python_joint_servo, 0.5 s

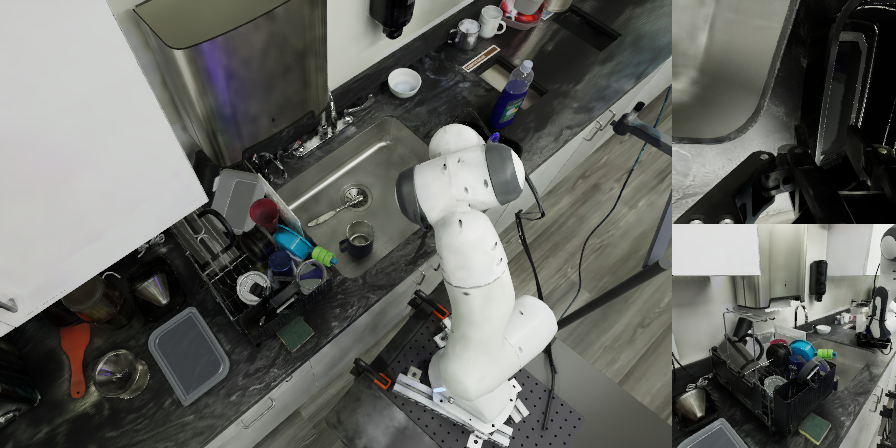R joints -13 40 -43 -132 -10 192 134, 338 -543 73, 7 -59 -81, 21 -78 59, 29. Camera 98 344 1251, 31 -33 -89, -74 -67 -1
arm.servo_j([-0.222, 0.702, -0.746, -2.304, -0.171, 3.360, 2.340])
arm.gripper.move(0.029)

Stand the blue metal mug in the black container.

arm.servo_j([-0.250, 0.442, -0.618, -2.421, -0.268, 3.206, 2.142])
arm.gripper.move(0.034)
